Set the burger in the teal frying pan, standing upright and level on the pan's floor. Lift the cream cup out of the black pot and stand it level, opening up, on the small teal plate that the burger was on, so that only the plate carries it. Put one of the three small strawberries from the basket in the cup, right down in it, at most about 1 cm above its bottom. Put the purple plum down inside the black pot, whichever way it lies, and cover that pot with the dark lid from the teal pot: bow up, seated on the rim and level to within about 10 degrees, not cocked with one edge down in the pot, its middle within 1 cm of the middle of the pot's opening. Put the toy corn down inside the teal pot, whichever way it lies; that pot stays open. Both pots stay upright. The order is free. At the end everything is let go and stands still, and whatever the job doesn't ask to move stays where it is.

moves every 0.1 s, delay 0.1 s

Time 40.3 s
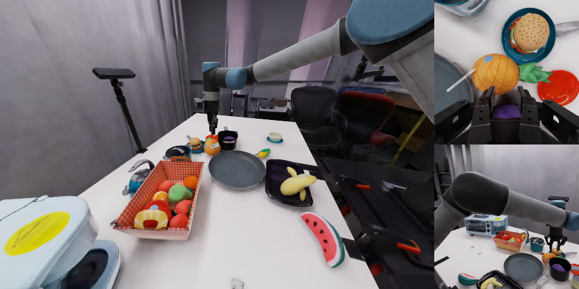C530 R493578415499600500472499596032

R455500470500523500500
R456501467500523500500
R458501466500522500500
R461501465499522499500
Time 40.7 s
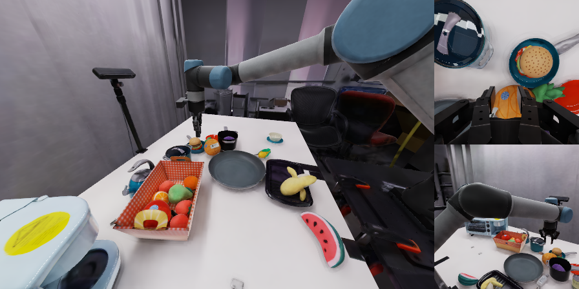C530 R476576405499600500501500600032

R464501466499521499500
R468502467500519499500
R472503468500517500500
R477503472500515500500
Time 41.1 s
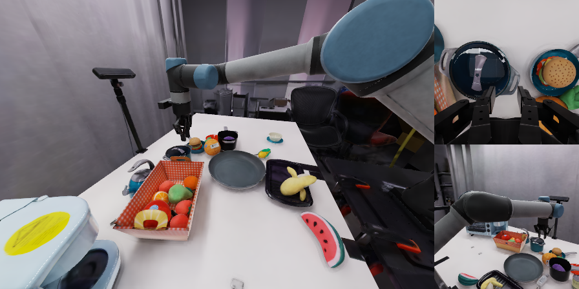C530 R462575391500600500530500595032

R482503476499512500500
R487503482499509499500
R493504488499505499500
R497504495
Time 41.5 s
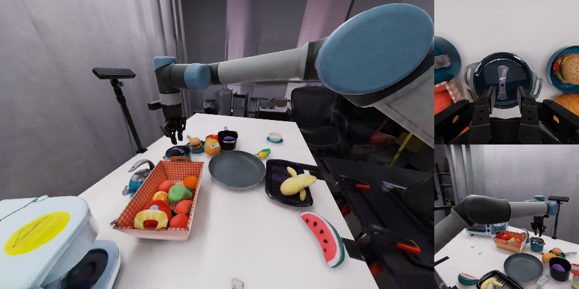C530 R455574384499600500544500590032

R499505498
R500504499
R500505499
R500505499
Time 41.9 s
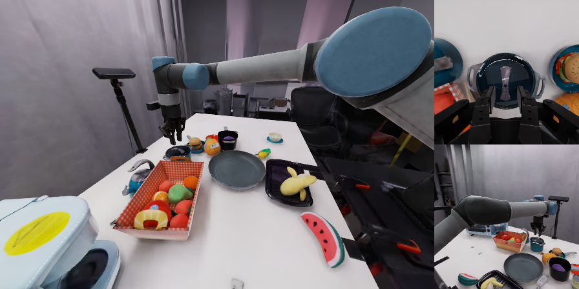C530 R455575383500600500545500590032

R500503499
R500502499
R500502499
hold
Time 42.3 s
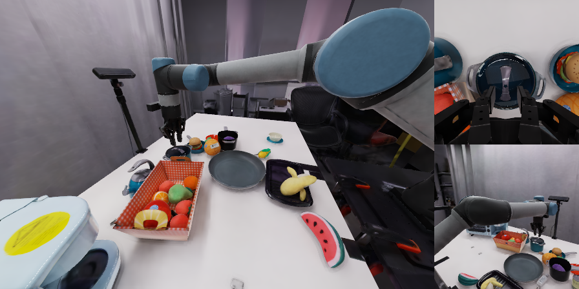C530 R455575383500600500545500590032

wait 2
R500509500
R500524500500501500500
R500530499
R501520499
R500506499
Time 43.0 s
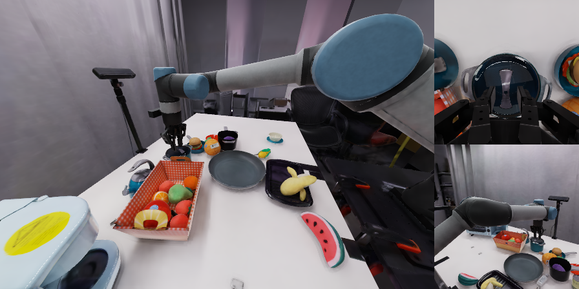C530 R455582383500600500545500589032

R500501500
hold
hold
hold
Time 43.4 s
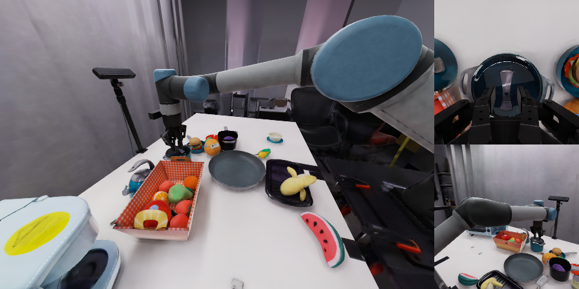C530 R455583382500600499545500589032

R500500501500500500468
R500500501500500500468
R500500500500500500470
R500500500500500500485
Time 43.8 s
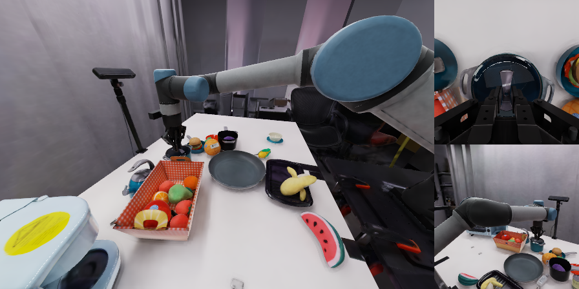C530 R455583382500600499545500589013

R500494500500500500489
R501488500500500500489
R500482500500500500489
R500480501
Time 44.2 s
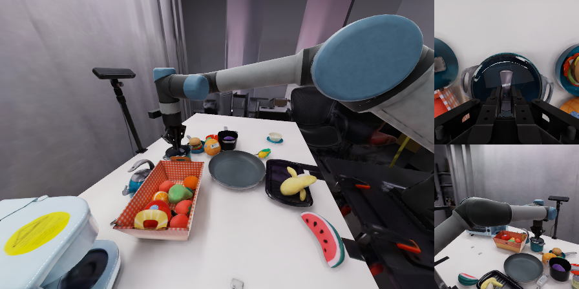C530 R455582382501600499545500589011

R499479501
R500480501
R499485501
R499490501
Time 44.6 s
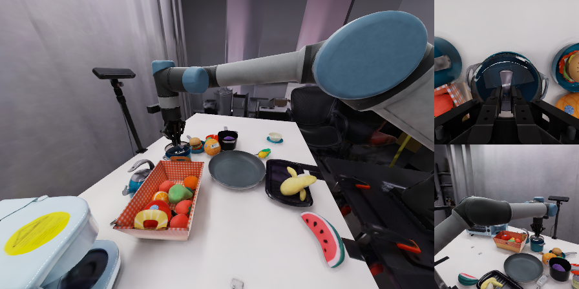C530 R455577382501600499545500589011

R499493501
R500494501
R500495501
R500496501
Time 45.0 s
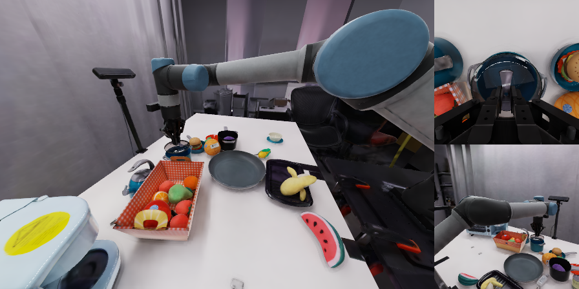C530 R455576382501600499545500589011

R500498500
hold
hold
hold
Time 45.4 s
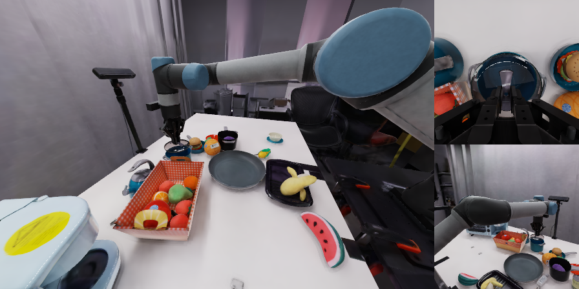C530 R455575382500600499545500589011

hold
R504499505
R515497518500499500490
R531494536500497500490
R548492551500495500490
R563491559500494500490
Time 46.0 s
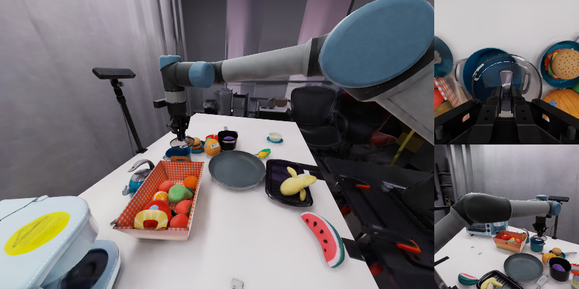C530 R462573390500600499543500590011

R576491560500494500490
R584492557500494500490
R587494549500493500490
R584496539500494500490
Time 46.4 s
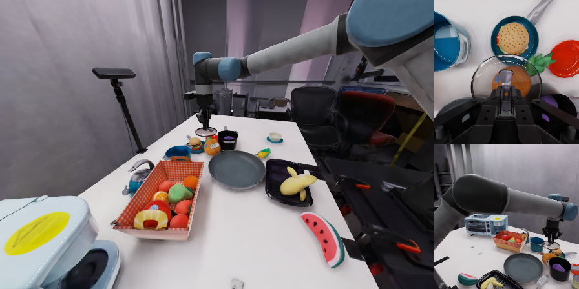C530 R489570412500600499536501593011

R575497528500494500490
R559499519500496500490
R538500510
R517501504
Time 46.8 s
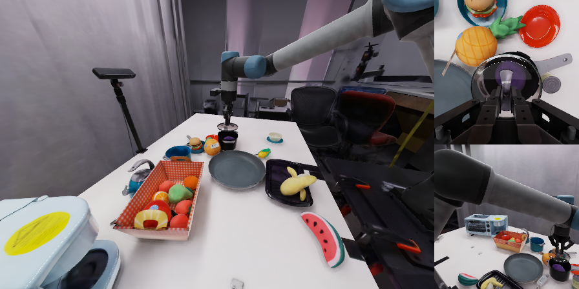C530 R515569422500600499530501595011

R504501501
hold
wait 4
R496514501
R490538503
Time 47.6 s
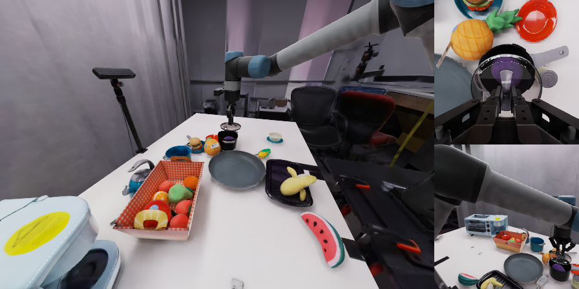C530 R517569422500600500530500595011

R487547504
R491532502
R497511499
R499502498
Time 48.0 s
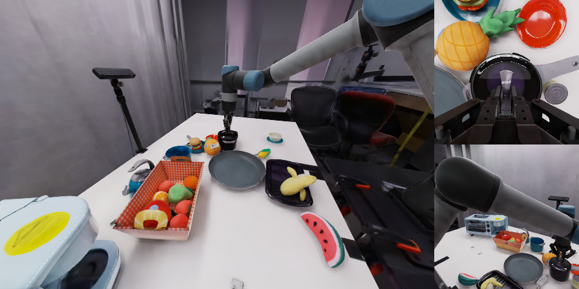C530 R514581424500600500530500595011

R499501499
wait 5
R500501499500500500529
R500500499500500500529
R500494500500500500529
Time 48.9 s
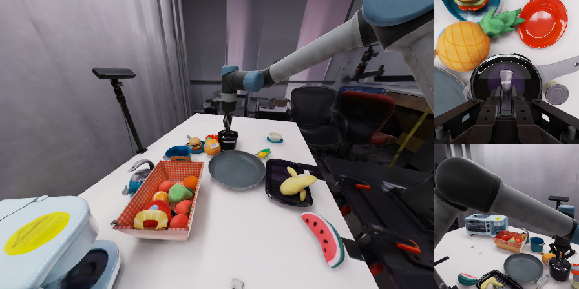C530 R514581423500600499530500595017

R500488500500500500518
R500486500501500500506
R500484500501500500530
R500482501501500500530
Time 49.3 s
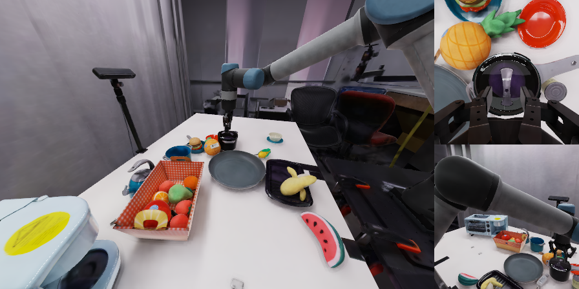C530 R514579423500600500530500595041

R500480501500500500529
R500483501500500501516
R500489500
R500494501
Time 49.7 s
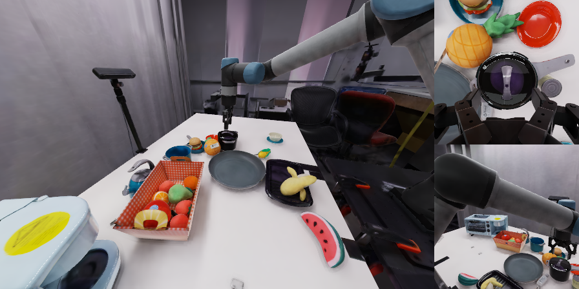C530 R514574423500600499530500595070

R501496501
R501496501
R501497501
R501497501
R500498501
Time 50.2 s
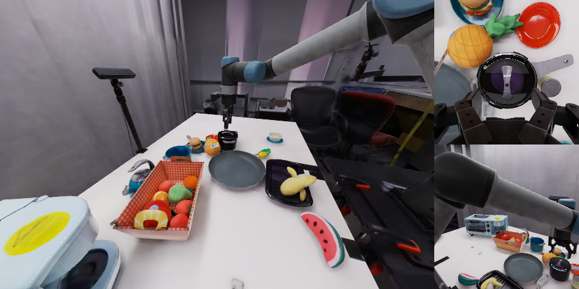C530 R514573423500600500530500595070

hold
hold
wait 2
R503500499500498500500
R509502497500495500500
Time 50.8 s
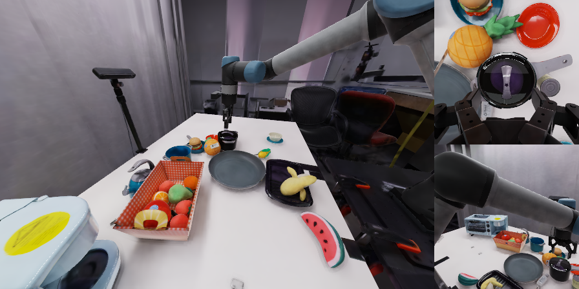C530 R514573423500600500529500596070

R518504495500491500500
R528507491500486500500
R536509488500482500500
R543511483500479500500
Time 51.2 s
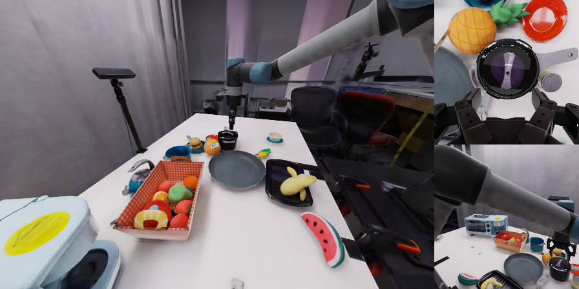C530 R521574421500600500517500599070

R547513480500477500500
R550514476500476500500
R550514473500475500500
R549514471500476500500
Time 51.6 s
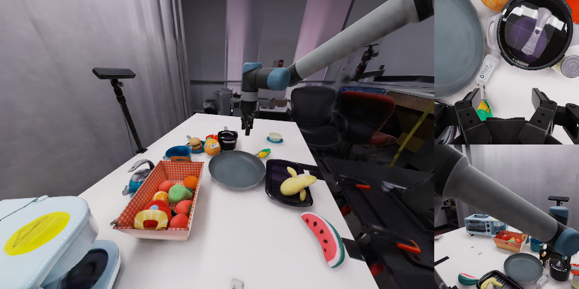C530 R538579413500600499488501599070

R547513470500477500500
R542512472500480500500
R535510475501483500500
R527508481501487500500
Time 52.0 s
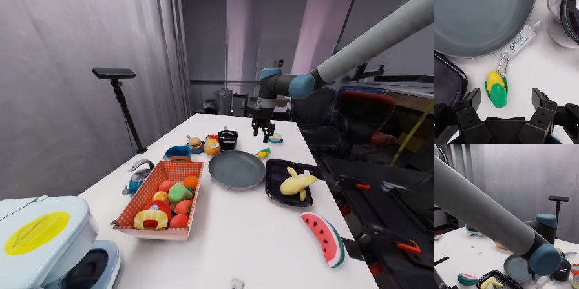C530 R555584403500600499461500592070

R517506487500492500500
R508503495500497500500
R502501499
hold
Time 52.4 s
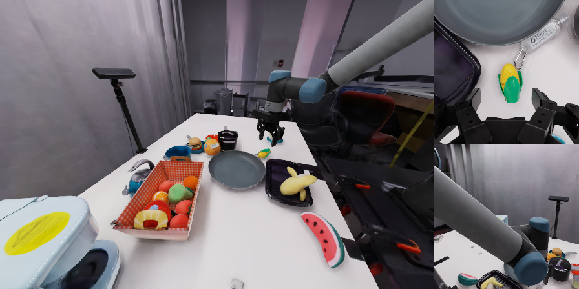C530 R560585398500600500452500588070

hold
hold
R500518503500497500500
R499550508500491500500
R500564508500489500500
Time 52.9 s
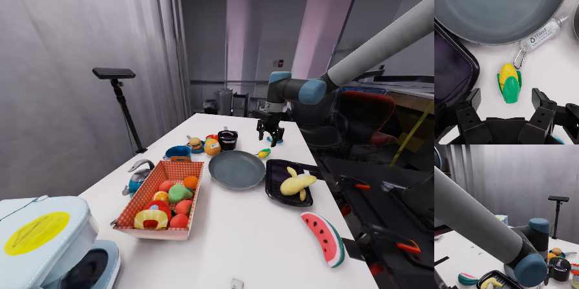C530 R560589399500600500450499587070

R501543504499493499500
R501514500
hold
hold
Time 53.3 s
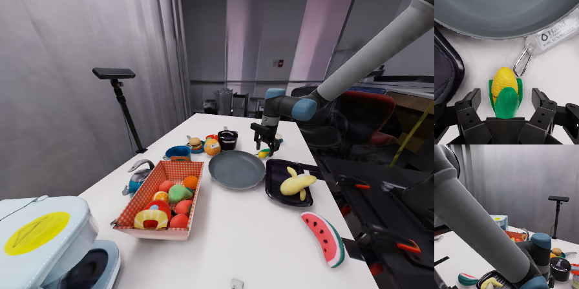C530 R560602401500600500444500583070

hold
R500501500500500500460
R500501500500500500460
R500501500500500500460
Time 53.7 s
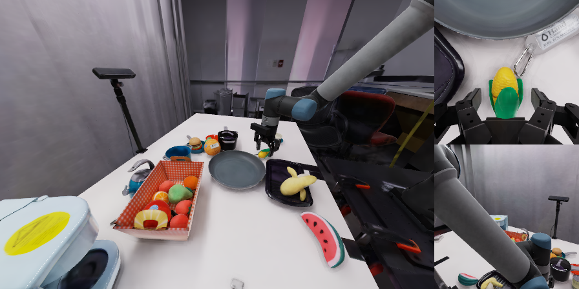C530 R560602401500600500444500583061

R500501500500500500460
R500499499500500500460
R500500499500500500460
R500499499500500500460
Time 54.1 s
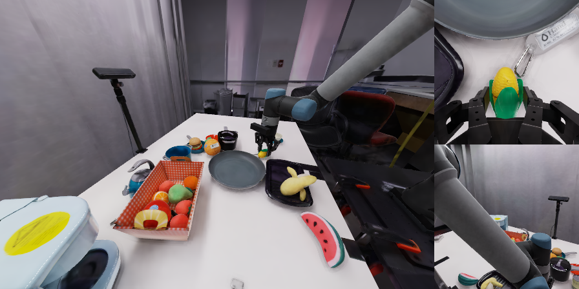C530 R560602401500600500444500583045

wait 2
R495484500
R486447501
R479412498
R481415496
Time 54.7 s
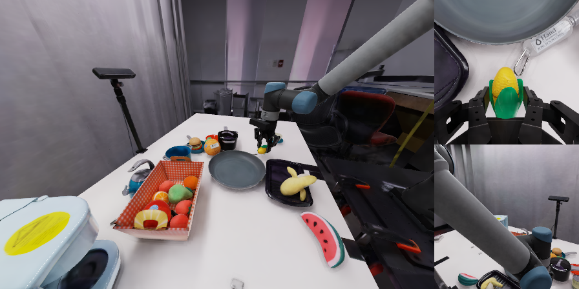C530 R558591401501600499444501583045

R490453496
R497486499
hold
hold
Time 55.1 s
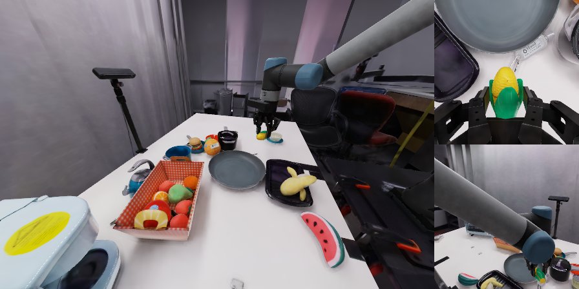C530 R554575400500600500444500583045

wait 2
R496498502
R486497505500503500490
R472496510500506500490
R457495513500510500490
R444494514500512500490
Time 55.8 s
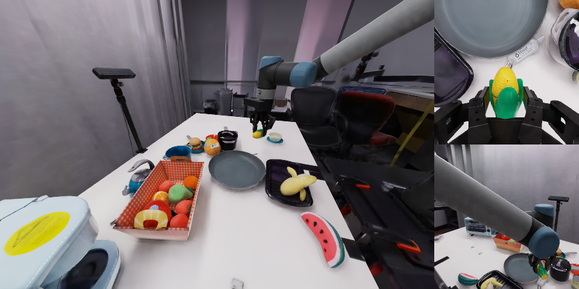C530 R548574402500600500448500585045

R433495513500515500490
R424496510500517500490
R416498505500519500490
R412501498499519499490
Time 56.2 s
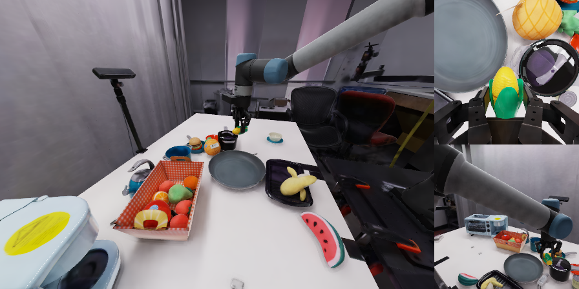C530 R523571407500600500465499594045

R410503491499520499490
R411506483499520500490
R414508475500520500490
R421511469500519500490
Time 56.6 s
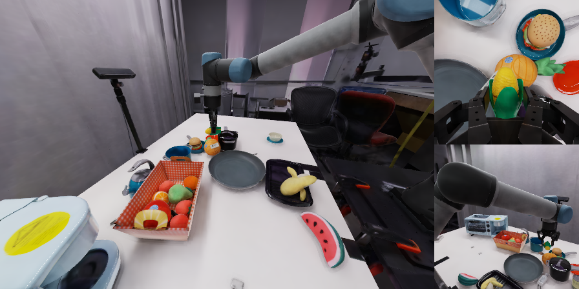C530 R490571403500600500490500599045

R429512465500518499490
R438514464500517500490
R448512465500514500490
R460513469499512500490
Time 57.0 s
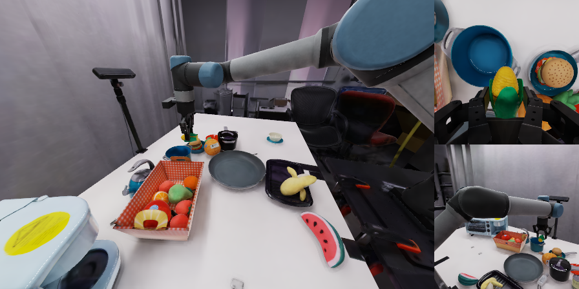C530 R465574391500600500512500599045

R472510475499509499490
R483509483499506499490
R493506492
R498504498
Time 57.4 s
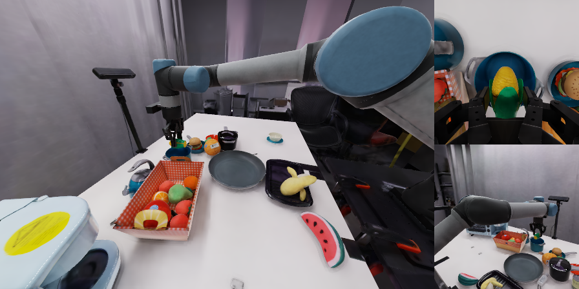C530 R455576383500600500523500597045

R500503499
R500504499
R500504499
R500503500
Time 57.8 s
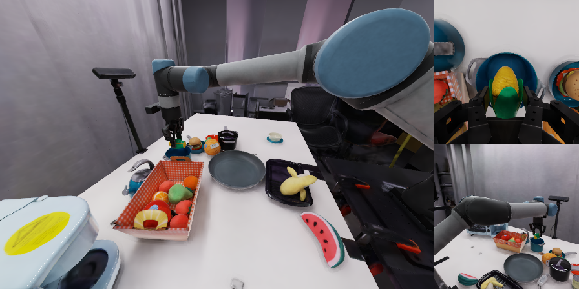C530 R455577383500600500523500597045

R500502500
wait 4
R500518500
R500551501
R501565500
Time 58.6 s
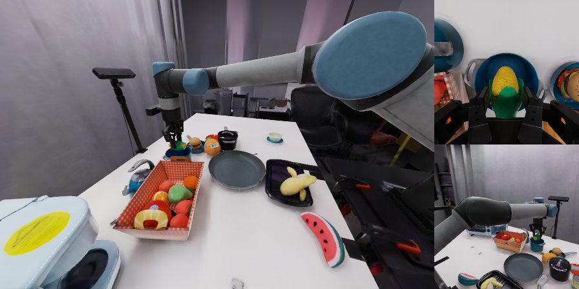C530 R455581383500600500523500597045

R501543500
R501514500
hold
hold
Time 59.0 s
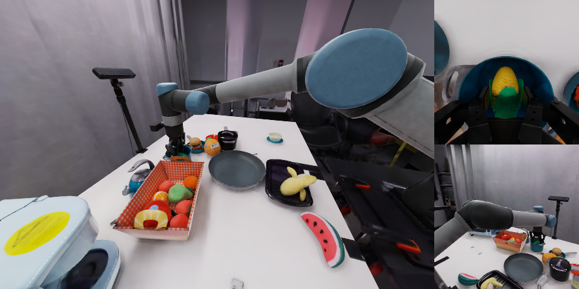C530 R455594382500600500523500597045

hold
R500500500500500500514
R500500500500500500507
R500494500500500500507
R500488500
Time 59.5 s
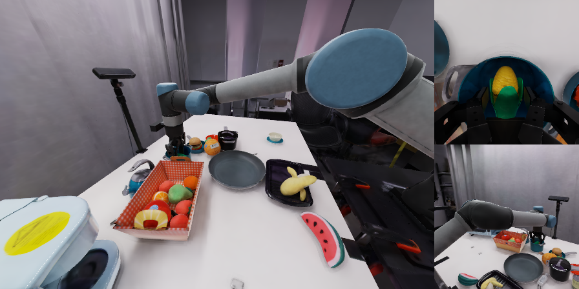C530 R455594382500600499523500597051

R500483500
R499480501
R499478501
R499476501
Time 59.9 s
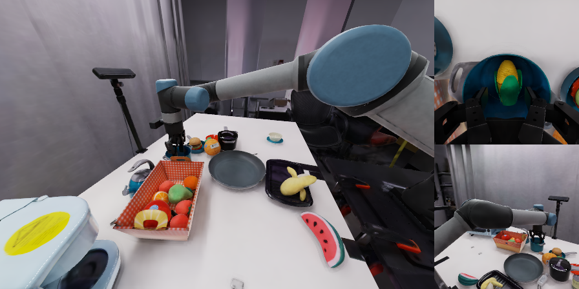C530 R455591382501600499523501597052

R499476501
R498481501
R498482501501500501506
R499480501501500501506
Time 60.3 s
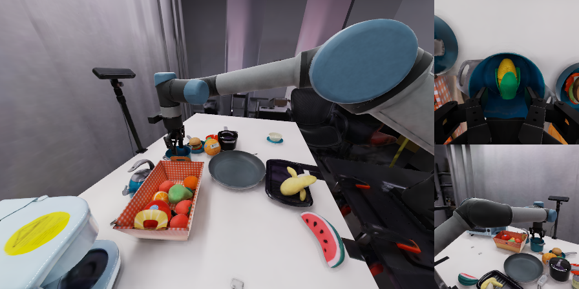C530 R455586382501600499523501597052

R499476501501500501506
R499475501
R499476501
R499476501
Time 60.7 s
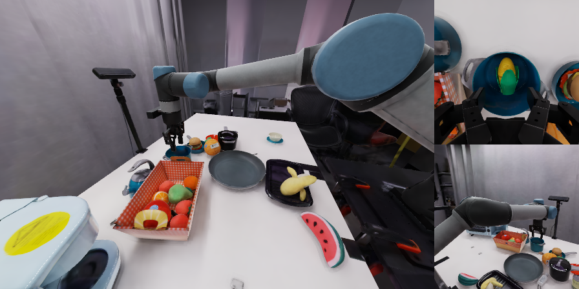C530 R455580382501600499523500597058

R499482501
R499488501
R499492500
R499493500
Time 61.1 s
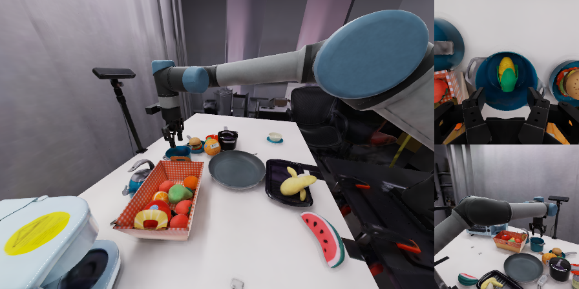C530 R455577382501600500523500597058

R499493500
R500495500
R500497500
hold
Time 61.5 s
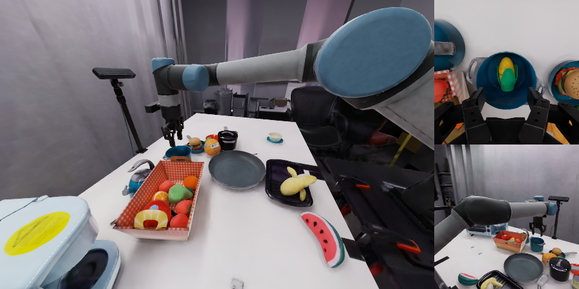C530 R455575383500600500523500597058

hold
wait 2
R493499455
R489496372
R491496383
